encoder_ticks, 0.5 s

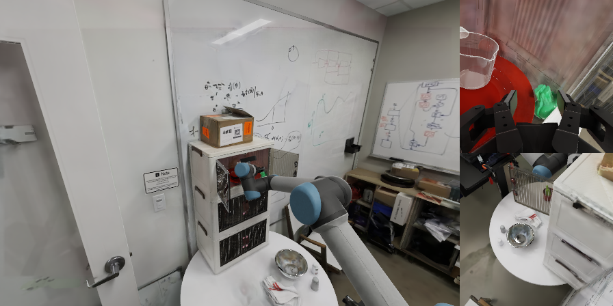R joints -182 -37 57 -164 -139 8, 895 -82 629, 50 -77 -39, -71 -63 33, 52. Camera 33 616 1107, 83 -47 -31, -50 -87 -1
-22,1631,2696,182,466,2137,52

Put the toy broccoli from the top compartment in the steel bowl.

-14,1657,2660,226,395,2154,52
